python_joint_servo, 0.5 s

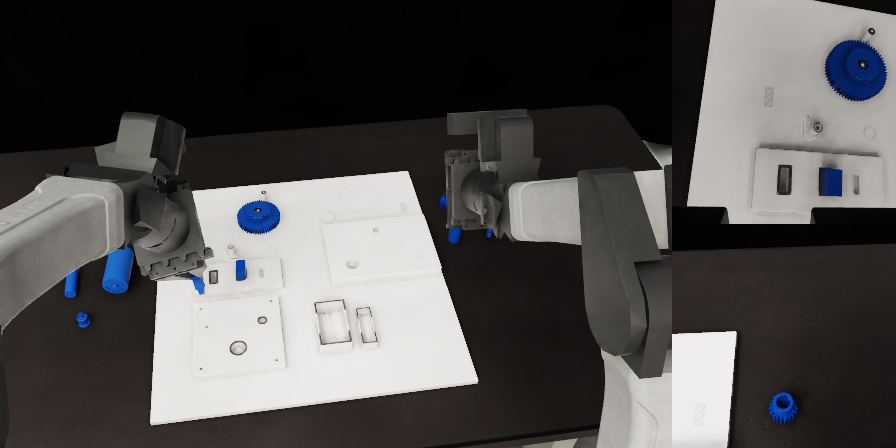R joints -3 111 67 9 0 0, 506 -276 52, 82 -4 -57, -5 -100 -1, 28. L joints -19 107 82 -29 -3 -24, 427 91 84, 56 -14 -81, 3 -98 19, 7. Camera -121 10 706, 69 -12 -71, -16 -99 0
right.servo_j([-0.055, 1.937, 1.172, 0.152, -0.008, 0.006])
right.gripper.move(0.028)
left.servo_j([-0.339, 1.876, 1.425, -0.499, -0.050, -0.413])
left.gripper.move(0.007)

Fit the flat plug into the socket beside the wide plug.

right.gripper.move(0.029)
left.servo_j([-0.338, 2.010, 1.565, -0.500, -0.046, -0.402])
left.gripper.move(0.000)
